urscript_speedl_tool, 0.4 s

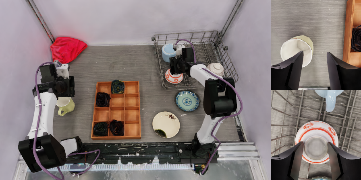R 225 874 639, -20 72 67, 96 1 27, 47. L -365 797 445, -1 81 58, 100 2 -1, 43. Camera 965, -2 87 49, 100 2 0

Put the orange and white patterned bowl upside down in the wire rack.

speedl(in_tool([-0.008, -0.001, 0.004, 0.01, -0.02, 0.01]), a=5) # right
rq_move(246) # right
speedl(in_tool([-0.008, -0.003, 0.002, 0.00, -0.02, 0.01]), a=5) # left
rq_move(124) # left
